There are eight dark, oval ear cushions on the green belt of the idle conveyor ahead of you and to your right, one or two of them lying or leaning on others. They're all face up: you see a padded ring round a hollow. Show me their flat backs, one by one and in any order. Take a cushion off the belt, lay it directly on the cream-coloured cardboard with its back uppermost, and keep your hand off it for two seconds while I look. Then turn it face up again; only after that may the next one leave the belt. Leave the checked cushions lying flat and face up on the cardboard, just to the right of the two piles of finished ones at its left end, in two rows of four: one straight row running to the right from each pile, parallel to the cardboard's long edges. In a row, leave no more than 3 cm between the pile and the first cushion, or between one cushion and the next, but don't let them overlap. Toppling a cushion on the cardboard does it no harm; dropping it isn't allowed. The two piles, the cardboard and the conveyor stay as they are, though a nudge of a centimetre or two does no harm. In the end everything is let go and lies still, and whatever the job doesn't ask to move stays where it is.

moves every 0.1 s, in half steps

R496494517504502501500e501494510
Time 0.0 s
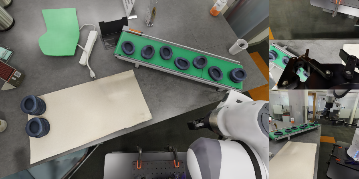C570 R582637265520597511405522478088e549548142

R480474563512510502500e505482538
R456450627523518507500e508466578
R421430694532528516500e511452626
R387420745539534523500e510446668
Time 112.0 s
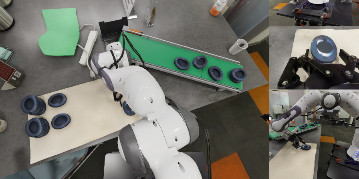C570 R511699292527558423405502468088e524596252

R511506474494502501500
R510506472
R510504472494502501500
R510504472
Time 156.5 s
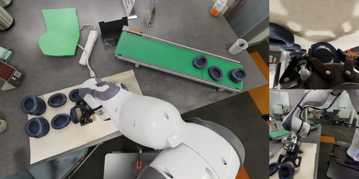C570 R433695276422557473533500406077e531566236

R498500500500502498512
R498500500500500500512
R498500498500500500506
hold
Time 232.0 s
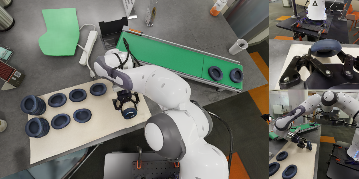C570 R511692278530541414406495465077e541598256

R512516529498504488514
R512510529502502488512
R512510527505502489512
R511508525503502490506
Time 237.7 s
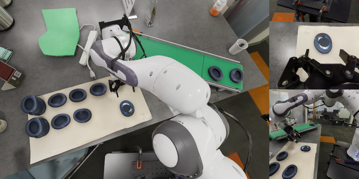C570 R505683303522575437406500467088e543585251

hold
hold
hold
R497516492496496499500
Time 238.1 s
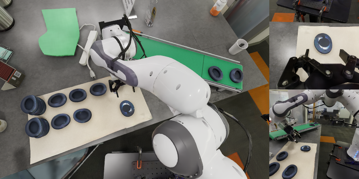C570 R505683303522574437406500467088e543585251

R496534484490492497500
R493552479485488494500
R491566477483484492500
R491572477481484492500
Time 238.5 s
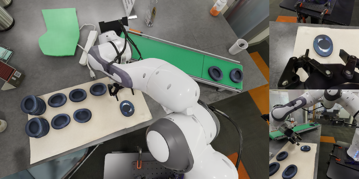C570 R505689299529569433408500461088e540590253

R491570477481484492500
R500558472483488492500
R510548466483492492500
R511528476489496495500
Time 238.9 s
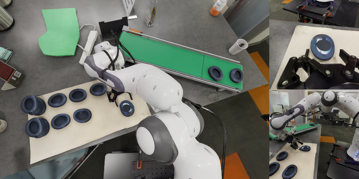C570 R505698293536560429411501455088e535599256

R515516476492498497500
R517508476494500497500
R519504473494500497500
R517504476
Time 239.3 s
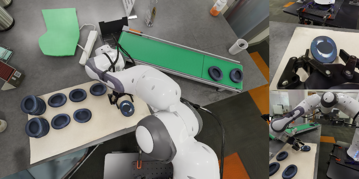C570 R506699290538557427411501455088e535600256

R515504474
R514504472496500501500
R514502472496502501500
R514502472496502501500
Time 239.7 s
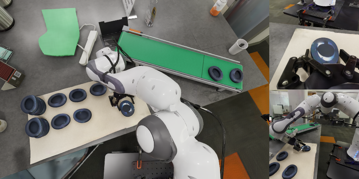C570 R508700288539555426411501454088e536600256

R514500472496502501500
R512500472
R509498477
R506496481
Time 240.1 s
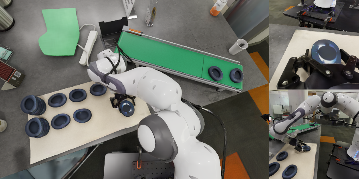C570 R509701286539553425411500454088e536600256

R504494485
R502494488
R500494488
R498498488
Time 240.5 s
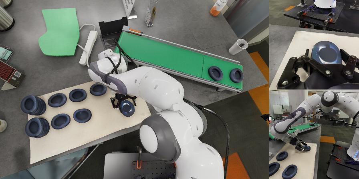C570 R510700285539553425411500454088e538598256

R497500490
R495502493
R493504495
R494504497
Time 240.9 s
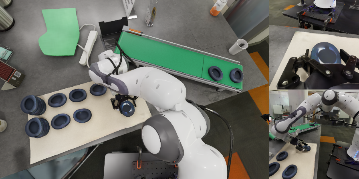C570 R510700284538554425411500454088e539597256

R496502501
hold
hold
hold
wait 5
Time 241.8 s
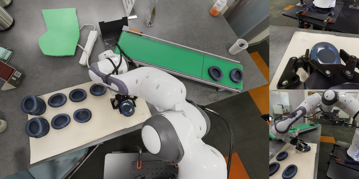C570 R510700284538554425411500455088e539597256

hold
hold
hold
R500502498498500498460
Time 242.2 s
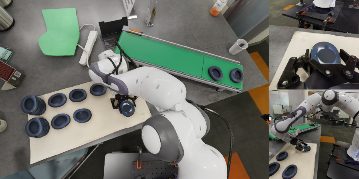C570 R510700284538554425411500455087e539597256

R500502498498500498460
R500502498498500498460
R500502498498500498460
R500502498498500498460
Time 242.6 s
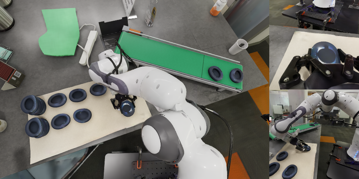C570 R510700284537554425411500455077e538597256

R500502498498498498460
R500502498498498498460
hold
hold
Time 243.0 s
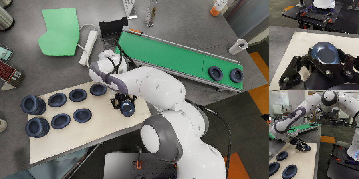C570 R510700284538553424411500455077e538598256

hold
hold
R502480500510500503490
R500458502517500508490
R500424502532498516490
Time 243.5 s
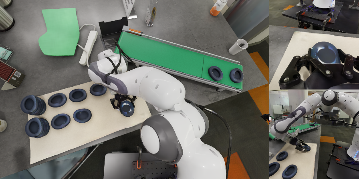C570 R509699285537555426411500455077e539595255

R500390500543496521490
R503374496550492524490
R506376485552488525490
R505404477550478524490
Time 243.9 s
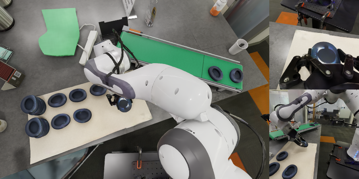C570 R504685289531575441412499452077e544576246

R504434471546470524490
R498464470542464525490
R495484474538460525490
R495492478536458526490
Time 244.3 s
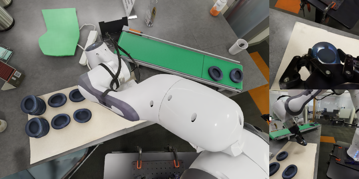C570 R498679288527588461420497440077e547561233

R496494484536458526490
R496492486536456526490
R496490488536456526490
R496488488534456526490
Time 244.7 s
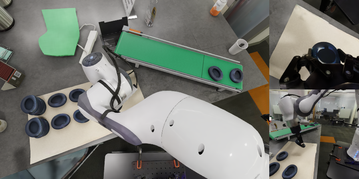C570 R492680288517596480434496425077e547553224

R494488487532456528490
R494490487528456529490
R496492488528456529490
R496492488526458531490
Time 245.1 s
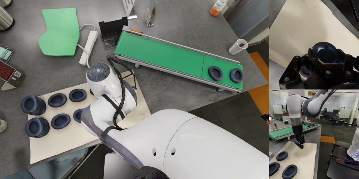C570 R485679288501600493450495413077e547548215

R495494491526458531490
R497496492524458531490
R497498492524458529490
R495498495522458529490
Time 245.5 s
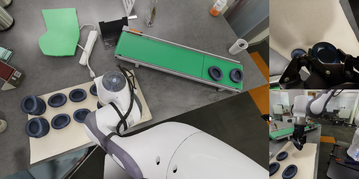C570 R478678288481598500469494405077e548546211

R495500495522458529490
R494502497520458532490
R488506498517460534490
R481508496513460537490
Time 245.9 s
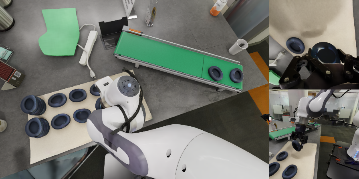C570 R474677287465594501488497401077e553547212

R475508497509460541490
R469506498506458544490
R464502499504458546490
R458496502502458548490
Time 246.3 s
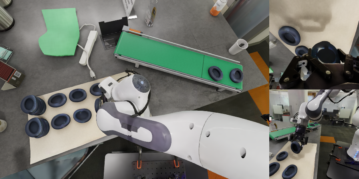C570 R469679287448585493507497400077e567555222

R456492502500458546490
R460504501498460545490
R466518500496464545490
R476536501497472539490
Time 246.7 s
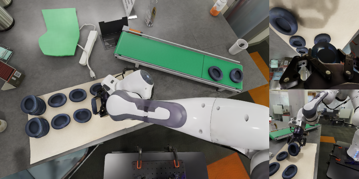C570 R463680286433572481523496403077e580569234

R482546500498478533490
R484546498499482526490
R488534500503486520490
R492526501506488513490
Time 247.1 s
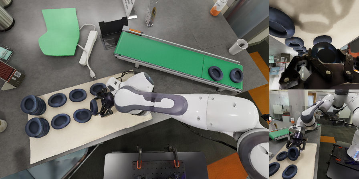C570 R460687286425561474529495404077e587584241

R498520502507490509490
R502516502509492505490
R506516501508492503490
R506516501508492503490
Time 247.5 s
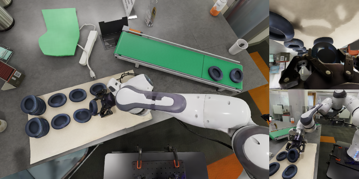C570 R459690286422557473529495405077e589590243

R508518501510492503490
R508516501510492503490
R508510501510492501490
R508504503510492501490
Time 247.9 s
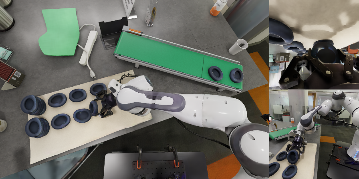C570 R459692286421555473530495405077e590593244

R508500503512492498490
R510498503512492498490
R510498501512492496490
R512498500512492496490
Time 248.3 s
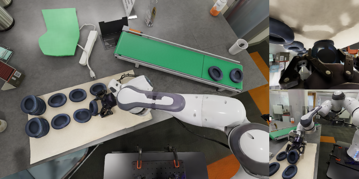C570 R459692286421555473530496405077e590594245

R510498501510494497490
R510496499508496497490
R510496499
R508496499
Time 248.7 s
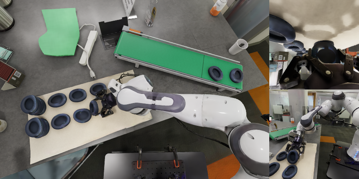C570 R459692286422556473532500405077e590594244

R508496497
R505496495
R503498494
R501498492
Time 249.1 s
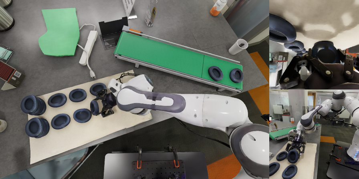C570 R460692286423557473533500406077e590592244

R501498494
hold
hold
hold
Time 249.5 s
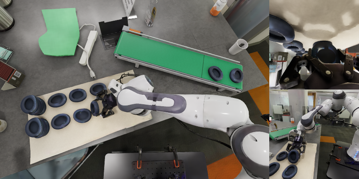C570 R460692286423557473533500406077e590592244

R496498503
R496498503
R496500503
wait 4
R496506503
R496512503
R496518503
R496522503
R496522503
R494518503
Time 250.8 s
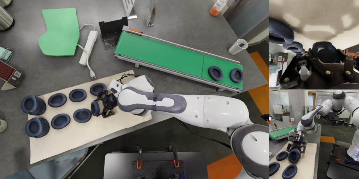C570 R461693285422557473533499405077e590593244

R492514503
R493512505
R493512507
R495510509
